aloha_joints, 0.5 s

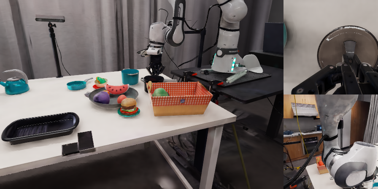R joints -40 28 5 -147 -19 174 -102, 363 -222 24, 0 0 -100, -100 7 0, 12. Camera 990 777 392, -43 -82 -38, -88 47 0
[-0.698, 0.480, 0.079, -2.558, -0.339, 3.038, -1.789, 0.13]

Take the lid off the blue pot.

[-0.789, 0.359, 0.176, -2.600, -0.299, 2.948, -1.831, 0.41]
